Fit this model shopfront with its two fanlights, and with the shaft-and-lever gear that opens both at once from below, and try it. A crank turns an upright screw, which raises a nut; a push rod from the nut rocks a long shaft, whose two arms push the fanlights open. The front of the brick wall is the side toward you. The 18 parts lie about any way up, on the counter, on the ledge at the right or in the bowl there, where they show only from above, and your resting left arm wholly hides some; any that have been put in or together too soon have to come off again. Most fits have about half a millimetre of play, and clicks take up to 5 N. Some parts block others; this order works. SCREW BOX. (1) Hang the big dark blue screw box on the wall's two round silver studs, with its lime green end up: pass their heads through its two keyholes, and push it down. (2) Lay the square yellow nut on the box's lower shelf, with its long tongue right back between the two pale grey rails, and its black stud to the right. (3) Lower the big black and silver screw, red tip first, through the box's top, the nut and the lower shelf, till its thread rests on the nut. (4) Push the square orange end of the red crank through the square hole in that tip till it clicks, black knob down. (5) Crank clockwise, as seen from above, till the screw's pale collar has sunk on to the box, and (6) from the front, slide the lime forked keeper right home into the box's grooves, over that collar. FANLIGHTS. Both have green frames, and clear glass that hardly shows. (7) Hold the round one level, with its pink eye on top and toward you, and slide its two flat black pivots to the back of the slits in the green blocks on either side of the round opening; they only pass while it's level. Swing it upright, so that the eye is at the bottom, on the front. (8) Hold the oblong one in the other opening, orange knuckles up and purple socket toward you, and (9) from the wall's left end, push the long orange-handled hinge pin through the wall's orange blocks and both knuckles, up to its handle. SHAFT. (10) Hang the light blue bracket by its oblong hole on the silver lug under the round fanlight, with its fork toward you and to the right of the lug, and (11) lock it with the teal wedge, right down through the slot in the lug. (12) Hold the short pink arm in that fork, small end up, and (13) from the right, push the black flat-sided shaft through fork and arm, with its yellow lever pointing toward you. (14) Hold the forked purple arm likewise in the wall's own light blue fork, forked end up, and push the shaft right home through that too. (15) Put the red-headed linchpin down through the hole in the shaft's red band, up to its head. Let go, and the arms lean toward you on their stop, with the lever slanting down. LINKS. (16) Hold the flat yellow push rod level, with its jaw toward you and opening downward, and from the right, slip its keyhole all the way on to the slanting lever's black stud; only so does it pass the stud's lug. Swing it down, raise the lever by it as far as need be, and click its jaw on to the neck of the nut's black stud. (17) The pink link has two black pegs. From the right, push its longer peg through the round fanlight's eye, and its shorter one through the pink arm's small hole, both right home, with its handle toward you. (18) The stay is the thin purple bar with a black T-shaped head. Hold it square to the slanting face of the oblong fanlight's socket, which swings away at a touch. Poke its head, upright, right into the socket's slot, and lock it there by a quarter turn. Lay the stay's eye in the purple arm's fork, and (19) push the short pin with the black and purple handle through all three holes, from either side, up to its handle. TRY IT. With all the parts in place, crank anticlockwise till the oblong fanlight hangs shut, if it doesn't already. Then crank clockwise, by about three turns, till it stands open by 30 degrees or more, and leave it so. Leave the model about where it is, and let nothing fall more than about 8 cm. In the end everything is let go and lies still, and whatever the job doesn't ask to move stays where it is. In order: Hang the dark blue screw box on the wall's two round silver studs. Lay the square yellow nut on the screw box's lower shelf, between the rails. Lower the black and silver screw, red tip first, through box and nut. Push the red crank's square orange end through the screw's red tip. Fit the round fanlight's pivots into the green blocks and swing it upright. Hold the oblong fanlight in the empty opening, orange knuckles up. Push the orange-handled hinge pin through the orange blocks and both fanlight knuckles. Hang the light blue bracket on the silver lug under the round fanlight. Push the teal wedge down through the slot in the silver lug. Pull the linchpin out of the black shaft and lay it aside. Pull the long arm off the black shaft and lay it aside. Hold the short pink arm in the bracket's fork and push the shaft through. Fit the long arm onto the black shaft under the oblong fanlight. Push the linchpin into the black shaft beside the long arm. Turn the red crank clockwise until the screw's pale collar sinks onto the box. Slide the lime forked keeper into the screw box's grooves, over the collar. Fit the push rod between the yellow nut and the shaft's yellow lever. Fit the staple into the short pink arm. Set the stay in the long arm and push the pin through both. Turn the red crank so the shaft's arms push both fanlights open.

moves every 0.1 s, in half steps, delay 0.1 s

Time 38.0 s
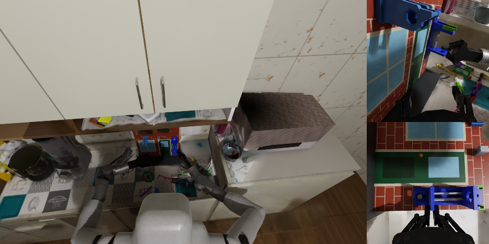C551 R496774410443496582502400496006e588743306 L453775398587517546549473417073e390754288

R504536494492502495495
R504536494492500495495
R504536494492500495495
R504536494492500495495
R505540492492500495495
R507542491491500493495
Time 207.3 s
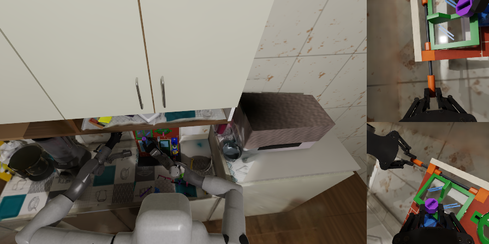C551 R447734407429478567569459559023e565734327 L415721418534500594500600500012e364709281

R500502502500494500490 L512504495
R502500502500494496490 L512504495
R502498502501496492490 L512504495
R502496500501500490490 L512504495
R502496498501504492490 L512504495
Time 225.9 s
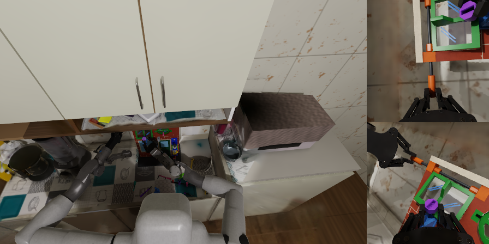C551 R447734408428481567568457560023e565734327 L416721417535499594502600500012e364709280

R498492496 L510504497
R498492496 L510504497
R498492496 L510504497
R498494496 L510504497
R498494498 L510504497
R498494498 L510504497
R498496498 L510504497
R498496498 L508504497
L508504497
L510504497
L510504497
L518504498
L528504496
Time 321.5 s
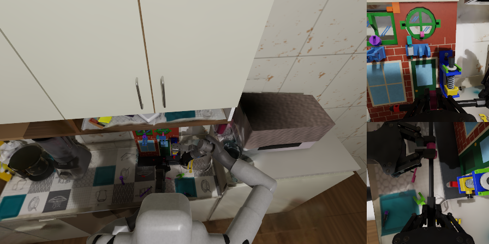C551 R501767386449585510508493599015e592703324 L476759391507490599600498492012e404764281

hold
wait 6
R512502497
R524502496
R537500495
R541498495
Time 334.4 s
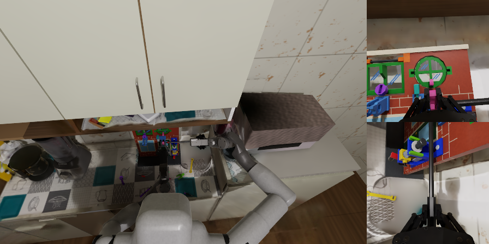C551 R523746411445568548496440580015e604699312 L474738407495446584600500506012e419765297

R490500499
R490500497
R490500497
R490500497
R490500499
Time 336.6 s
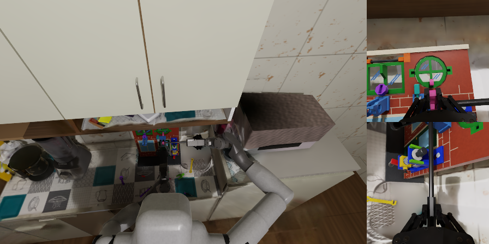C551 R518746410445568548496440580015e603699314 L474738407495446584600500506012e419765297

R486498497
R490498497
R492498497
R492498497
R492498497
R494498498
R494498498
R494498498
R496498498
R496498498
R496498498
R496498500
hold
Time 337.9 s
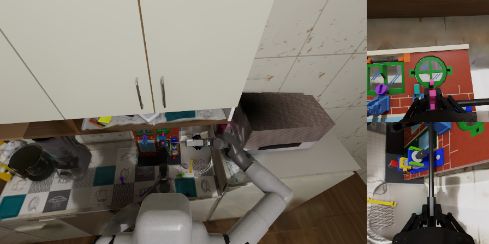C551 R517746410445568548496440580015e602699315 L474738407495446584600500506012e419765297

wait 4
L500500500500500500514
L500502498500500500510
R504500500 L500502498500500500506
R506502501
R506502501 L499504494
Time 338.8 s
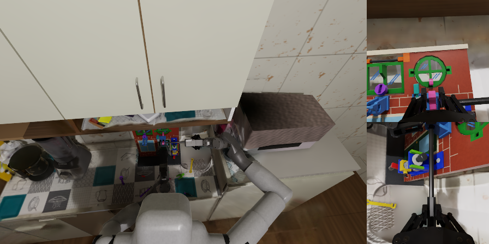C551 R516746410444568548495440580015e602699315 L474739407495446584600500505022e419765296

R506502501 L499508488
R506502501 L500512482
R504502502 L500516478e504512474
L500518474e507512470
L500520476
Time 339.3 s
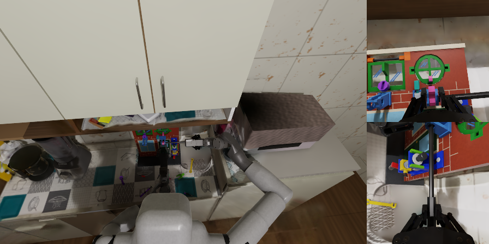C551 R516746410444568548495440580015e602699315 L475742402496445584600500505022e419766293

L499510486
L498502496
hold
hold
hold
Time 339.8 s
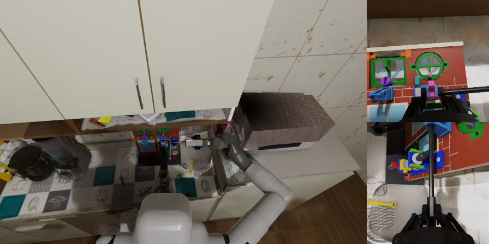C551 R516746410444568548495440580015e602699315 L475743400495446584600500505022e419767291

hold
R496500500
R492500497
R488500497
R488498497
R488498497
R486498497
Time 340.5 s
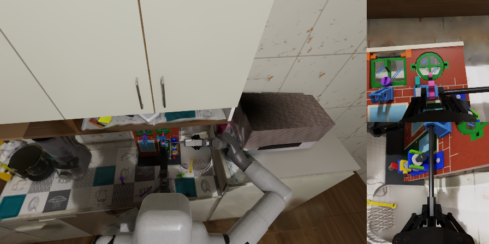C551 R515746410445568548496440580015e602699315 L475743400495446584600500505022e419767291

R484498497
R486498497
R488498497
R488498497
R488498497
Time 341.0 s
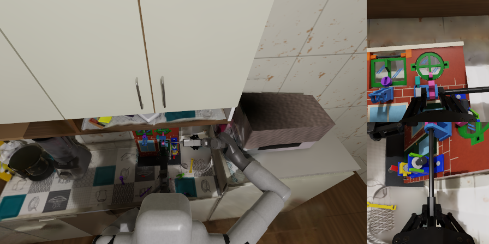C551 R513746410445568548496440580015e601699316 L474743400495446584600500505022e419767291

R488498497
R490498497
R492498497
R494498498
R496498498
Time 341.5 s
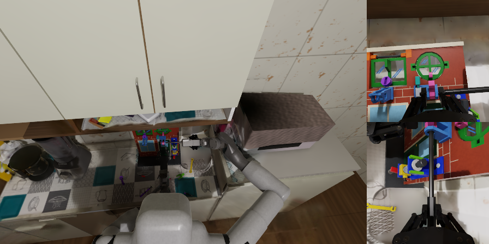C551 R512746410445568548496440580015e600699317 L474743400495446584600500505022e419767291

R496498498
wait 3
R484500497
R468500495500498502490
R464500497
R468500499
R470502499
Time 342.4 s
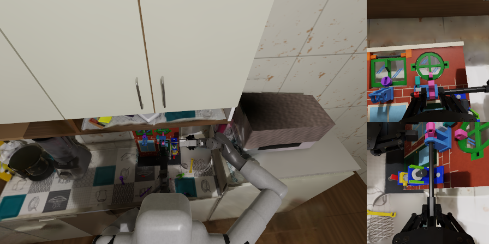C551 R506746409444568547495440580015e598699319 L474743400495446584600500505022e419767291

R470502497
R470502499
R468502499
R468500499
R470502499
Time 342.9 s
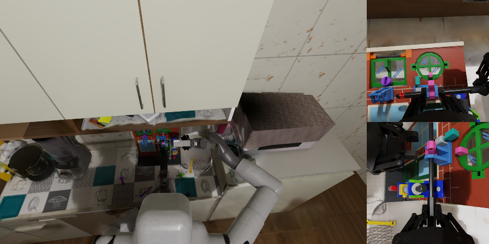C551 R499746409444568547495440580015e595699322 L474743400495446584600500505022e419767291

R482502500
R496500500
R502502500
R502502502
R500502502
R502502500
R502500500
hold
L498508500493496509513
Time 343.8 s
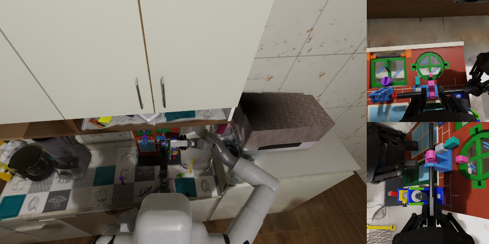C551 R496746409443568547495440580015e593700324 L474743400495446584600500505022e418767290

L494516499488494519513
L490524499484492529508
L486528501481490537500
L482530500479490540500
L480532500478490544500
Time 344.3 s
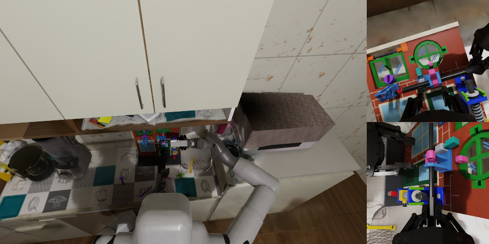C551 R496746409443568547495440580015e593700324 L471750401501460592595529512034e411766287

L478532500478492548500
L476532500480492548500
L474532500480494548500e459482488
L476534500480496548500
L468532499480496548500
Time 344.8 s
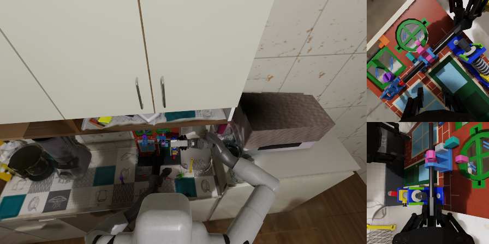C551 R496746409443568547495440580015e593700324 L464759401507481598571570508034e399761285

L468532499480498550500
L468528497482500551500
L466528497482502549500
L464528497482504549500
L462528497482504551500
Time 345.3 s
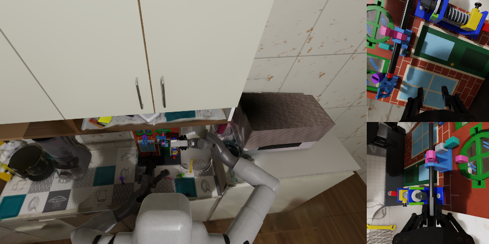C551 R496746409443568547495440580015e593700324 L454769401510504599532594492034e387750287

L460530495482506551500
L458528492482508551500
L453528490480508550500
L453528488480510548500
L451528486478512546500
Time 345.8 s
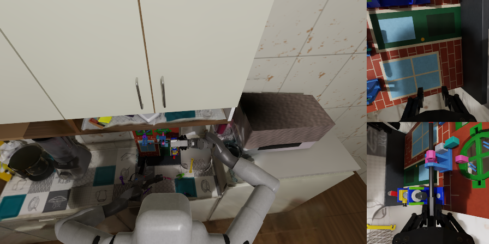C551 R496746409443568547495440580015e593700324 L443778398510528595486595473034e376734291

L447530482476512546500
L446528477476514546500
L446530475474516544500
L444528471472516542500
L443526467470516542500
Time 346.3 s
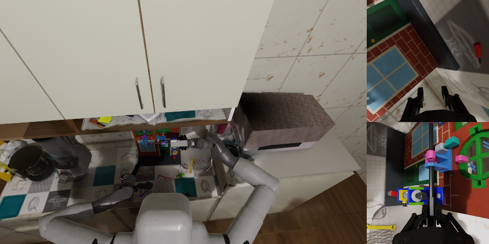C551 R496746409443568547495440580015e593700324 L430786392506552585449575458034e369721291

L441526463469516539500
L441524459469516539500
L446520453467516537500
L450520450463516535500
L454514450463514531500
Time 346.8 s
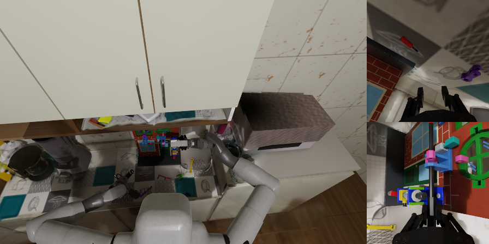C551 R496746409443568547495440580015e593700324 L416794380495576564421536451034e366712287

L458510448461512529500
L470502453466508525500
L479496462472506522500
L491510487485504511500
L495524510
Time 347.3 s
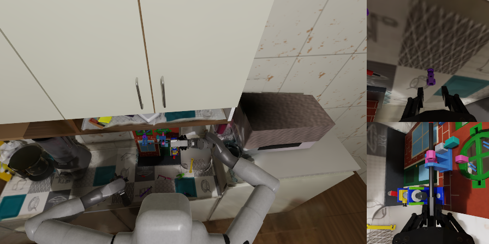C551 R496746409443568547495440580015e593700324 L407797367480590539412501452034e366710288

L493520507
L496510500
hold
hold
L497514508
L495526512498500500500
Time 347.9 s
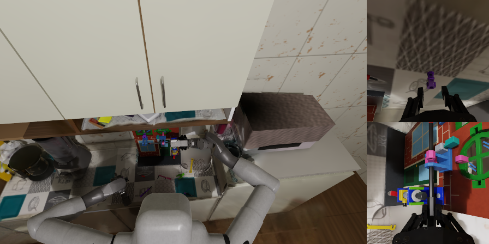C551 R496746409443568547495440580015e593700324 L407800369480590539412501453034e367712290

L493532509
L493530511498498498500
L495524508498498500486
L496518506500500500486
L498512504500500500471
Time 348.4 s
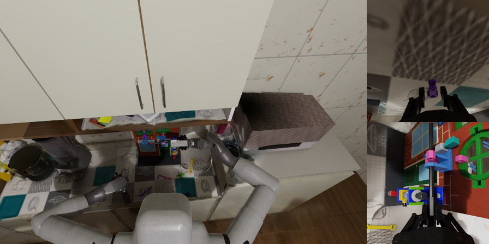C551 R496746409443568547495440580015e593700324 L406807371481590538412501452022e368714292

L496506502500500500478
L500502500500500500488
L498502498500500500488
L498502498498500502488
hold
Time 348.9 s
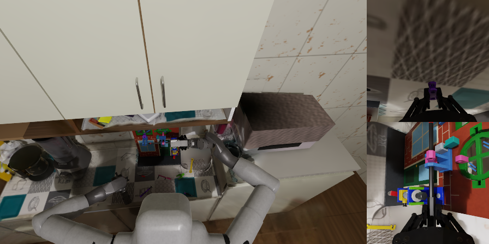C551 R496746409443568547495440580015e593700324 L405807372480590538412501452013e368714292

hold
hold
hold
L500486498
L500468498
L501456506507500493490
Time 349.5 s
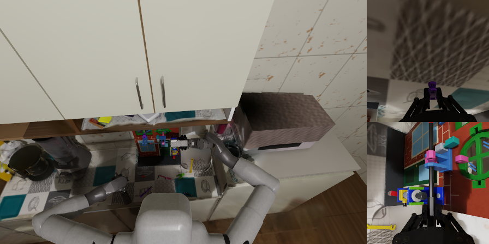C551 R496746409443568547495440580015e593700324 L405806370480591536412500452013e368713291

L501452512511502487490
L499462512514504475490
L501468516521504464490
L495466516522502458490
L499462514520504454490
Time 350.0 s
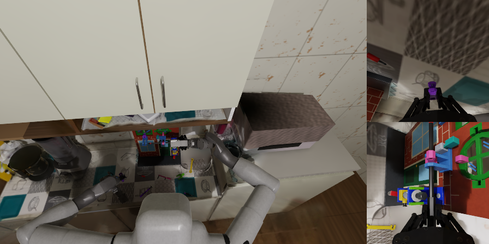C551 R496746409443568547495440580015e593700324 L407797373507587549415531457013e364706279

L496450522518500453490
L500446524514498453490
L509430531512498451490
L513420531508498449490
L523400538504496450490
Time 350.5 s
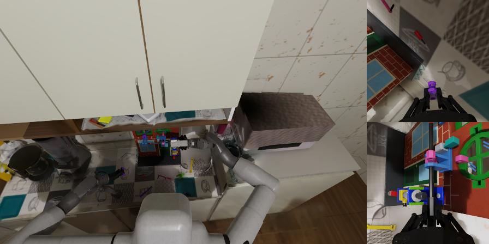C551 R496746409443568547495440580015e593700324 L411781379545568558441571463013e363700271

L531390541500494452490
L541380540496496455490
L547380536492496457490
L553376535489496461490
L558380531485498465490
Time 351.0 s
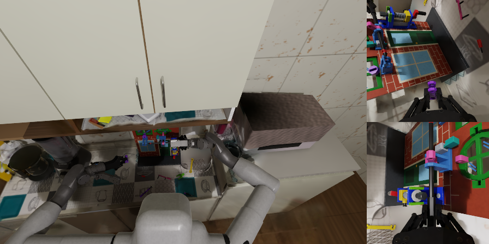C551 R496746409443568547495440580015e593700324 L422753387567549556478585452013e363701274

L565382534481500466490
L569386534477500468490
L573406536470502469490
L575426536464504471490
L559462533466506477490
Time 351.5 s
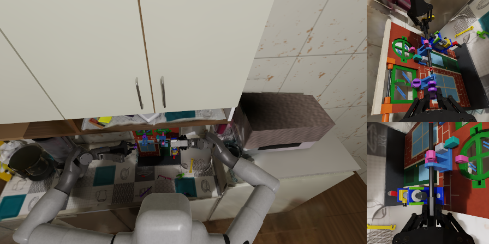C551 R496746409443568547495440580015e593700324 L440730395580541543503570429013e365705286

L544490530469508483490
L526508528477504492490
L516512525484502495490
L506512525492502497490
L500514526
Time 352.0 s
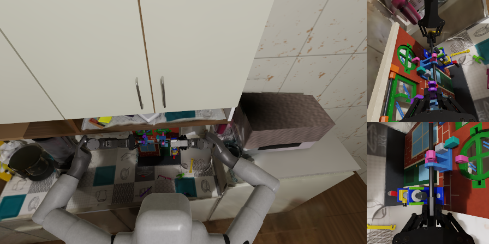C551 R496746409443568547495440580015e593700324 L447731401585541532505555416013e370709300

L501506516
L502500504
hold
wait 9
L500504500502500500490
L498508498504502500490
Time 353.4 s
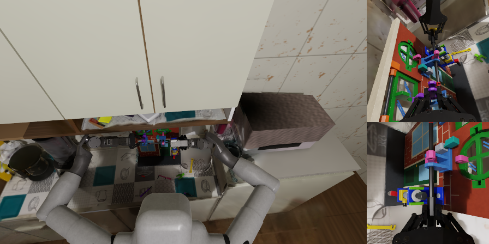C551 R496746409443568547495440580015e593700324 L447732403585541532505555417013e372709303

L496508498
L494504501
L496502502
L496502502
L496502502
L496502502
L496502502
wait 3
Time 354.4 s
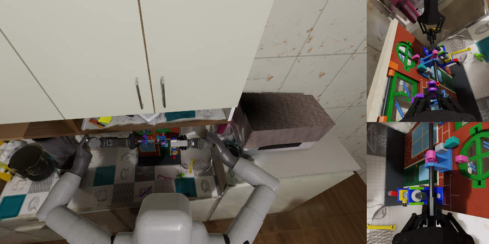C551 R496746409443568547495440580015e593700324 L446733403586541532504556418013e372710302

hold
L500504500
L500506500
L500508500
L500506500
L500508500
L500508500
L500508498
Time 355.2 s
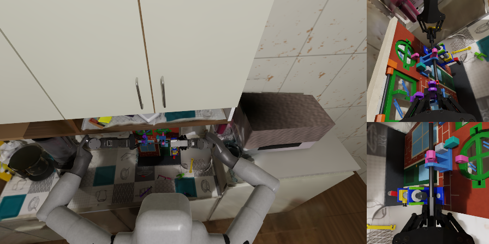C551 R496746409443568547495440580015e593700324 L446734403586540532504557418013e372710302

L500508498
L500506498
hold
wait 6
L500504500
L500510500
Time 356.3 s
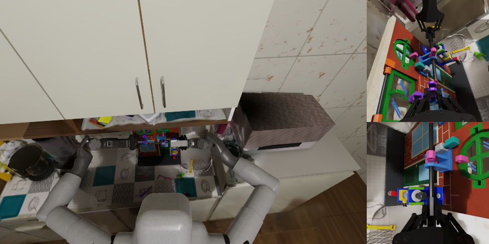C551 R496746409443568547495440580015e593700324 L446735403586541532504557418013e372710302

L500512502
L500512502
L500512502
L500514502
L500514502
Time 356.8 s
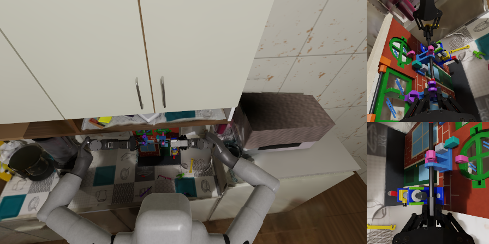C551 R496746409443568547495440580015e593700324 L446738403586541532504557418013e372711302

L500514502
L500508502
hold
hold
hold
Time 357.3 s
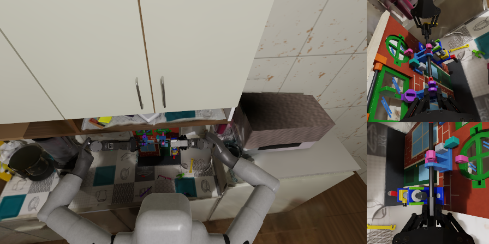C551 R496746409443568547495440580015e593700324 L446740403585541532504556418013e372711302

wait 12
L500498500
L500496500
hold
hold
hold
hold
hold
hold
hold
hold
hold
hold
hold
L500502500500500500508
hold
hold
hold
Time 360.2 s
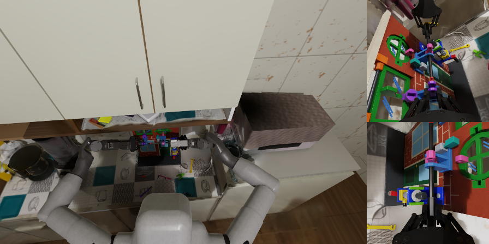C551 R496746409443568547495440580015e593700324 L446740403586541532504556418013e372711302

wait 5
R486502499502500502490
R474502498504498504490
R476502496
R486500497
R490498499
R488498499
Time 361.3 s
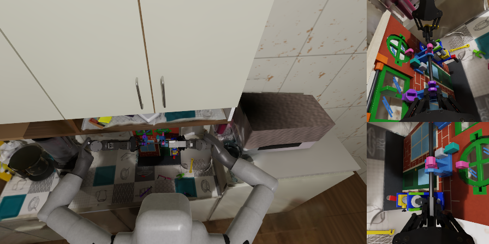C551 R493746409442566548496439579015e592701325 L446740403586541532504557418013e372711302

R488498499
R488500499
R490500499
R494498498
R496498498
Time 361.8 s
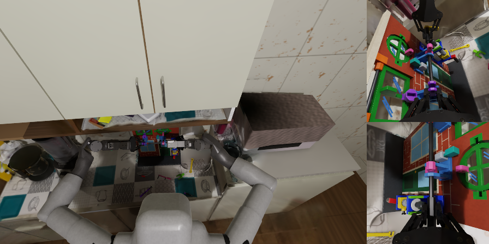C551 R491746409442566548496439579015e591701325 L446740403586541532504557418013e372711302

R496498498
R496498498
R496498498
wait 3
R492500497
R490500497
R490500497
R490500499
R490500499
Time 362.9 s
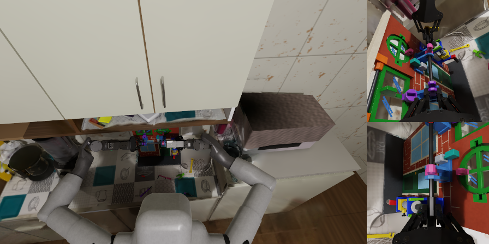C551 R490746409442566548496439579015e591701326 L446740403586541532504557418013e372711302

R490500499
R488500497
R484498497
R484498497
R486498497
